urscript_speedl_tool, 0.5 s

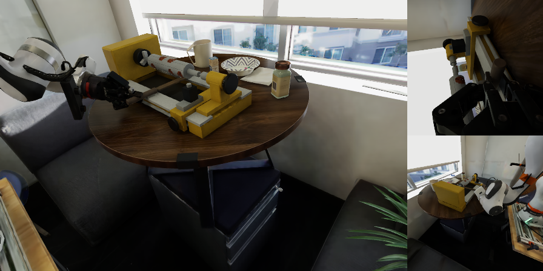R -237 308 628, 95 25 -19, -22 96 16, 20. Camera 370, -7 60 79, 99 11 0

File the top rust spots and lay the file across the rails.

speedl(in_tool([0.073, -0.026, -0.058, 0.04, -0.02, 0.08]), a=5)
rq_move(255)
